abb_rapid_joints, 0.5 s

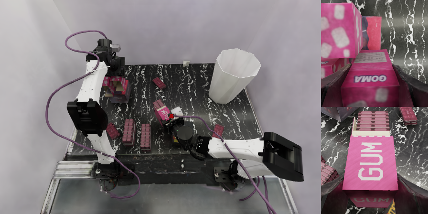R joints 70 84 38 35 39 7, 234 40 178, 85 50 -16, 51 -86 1, 54. L joints 0 111 114 -56 1 2, 474 316 226, 59 0 -81, -1 -100 -1, 53. Camera -103 45 850, 51 4 -86, 3 -100 -2
T_ROB_R: MoveAbsJ [70.0,84.1,37.5,34.9,38.9,6.9], vmax, fine, tool0;
T_ROB_R: g_MoveTo 53.7;
T_ROB_L: MoveAbsJ [0.0,111.1,114.3,-56.5,1.0,1.8], vmax, fine, tool0;
T_ROB_L: g_MoveTo 53.4;

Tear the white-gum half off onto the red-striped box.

T_ROB_R: g_MoveTo 13.0;
T_ROB_L: MoveAbsJ [-0.2,115.9,113.6,-58.4,0.9,1.7], vmax, fine, tool0;
T_ROB_L: g_MoveTo 13.3;
